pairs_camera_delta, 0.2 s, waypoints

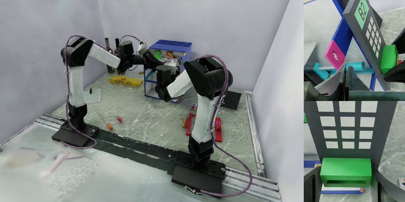R 116 -118 923, 39 -49 78, 92 22 -33, 46. L 51 -210 916, 98 2 -20, -12 86 -50, 0. Camera 627, 0 -82 -58

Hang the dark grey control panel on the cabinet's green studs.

R: position x=-3 y=-4 z=+0 rotation rx=+0.4 ry=-0.8 rz=-0.5 grip=-46 | L: position x=+0 y=+0 z=+0
